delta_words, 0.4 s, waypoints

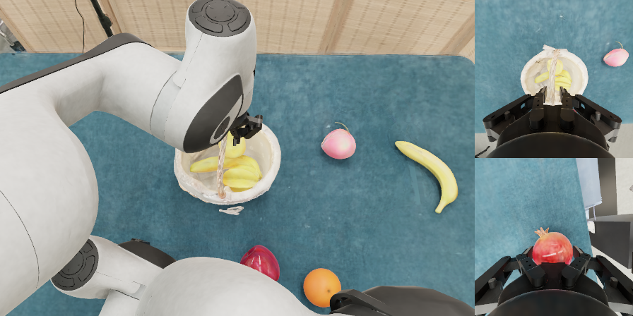R -211 814 34, 0 100 -1, -29 -1 -96, 85. L -17 635 287, 0 100 0, 100 0 -9, 29. Camera 846, 1 93 36, 100 -1 0

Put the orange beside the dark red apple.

R right 1 up 1 away 2 tipaway 1 open 1 L down 2 open 31
